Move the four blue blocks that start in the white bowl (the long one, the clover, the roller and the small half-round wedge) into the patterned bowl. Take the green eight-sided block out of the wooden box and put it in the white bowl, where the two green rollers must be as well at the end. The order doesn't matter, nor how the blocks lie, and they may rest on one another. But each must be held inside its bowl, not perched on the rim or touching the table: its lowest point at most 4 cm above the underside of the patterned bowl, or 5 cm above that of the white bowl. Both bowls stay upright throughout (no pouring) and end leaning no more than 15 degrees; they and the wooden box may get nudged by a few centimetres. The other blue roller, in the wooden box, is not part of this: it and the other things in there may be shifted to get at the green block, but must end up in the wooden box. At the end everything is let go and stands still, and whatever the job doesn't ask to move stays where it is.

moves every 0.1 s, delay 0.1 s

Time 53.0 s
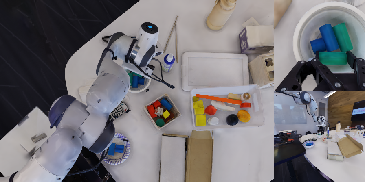C579 R501844340486594469409500541060e458722268

R500501501500501501460
R500501501500501501460
hold
hold
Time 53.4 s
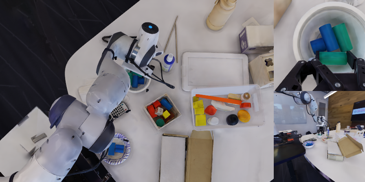C579 R501844340486594469409500542060e458722268

hold
hold
R498498497
R496494495
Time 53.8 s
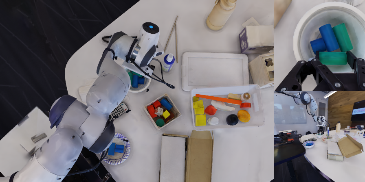C579 R501844340485594469410500543060e458723268

R496484494
R495473492
R492465491500505499490
R489461490501510499490
R485468491501521498490
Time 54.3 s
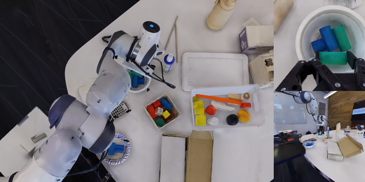C579 R501840339485594469410500544060e458719268

R482477492502529497490
R478486490502539495490
R475491488502545494490
R474493486502547494490
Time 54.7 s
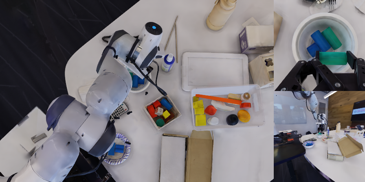C579 R498835341479595477427500569060e460709266

R474491483502547494490
R476489481501543494490
R477488480500540495490
R479487480500535495490
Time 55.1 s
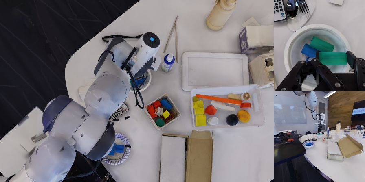C579 R492836341475596490465500594060e460700264

R482488481500531495490
R485490483500525495490
R487492485500521496490
R489497487500516496490
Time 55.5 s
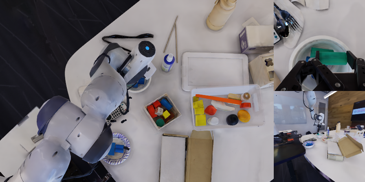C579 R488836339476597499494500600060e458694263

R491501488500512496490
R493502487499508497490
R493502487499505497490
R494499489500503498490
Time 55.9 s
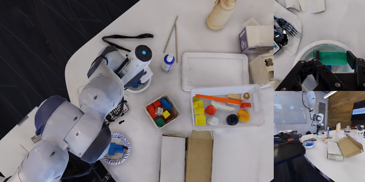C579 R487838338477597501504500600060e458693263

R495497491500502498490
R496496492500502498490
R497496492500502498490
R497496492500502498490
R496496492500502498490
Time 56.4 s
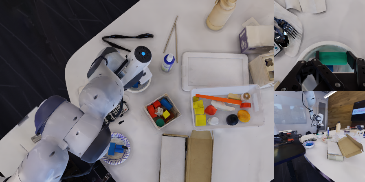C579 R487838338477597501505500600060e457693263

R495495491
R495495492
R495496493
R497497495
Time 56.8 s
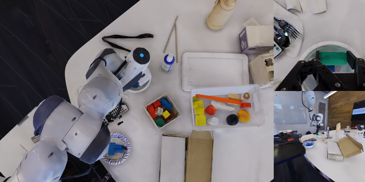C579 R486838336478598502507499600060e457691262

R498499498
hold
R501502501
R501502501
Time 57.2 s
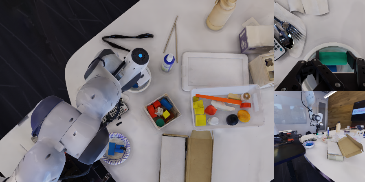C579 R485837335479598501507500600060e456689262

R501502502
R501502502
R501502502
R501502502
R501502502
R501502502
R501502502
R501502502
R501502502
R501502502
R500502502
R500502501
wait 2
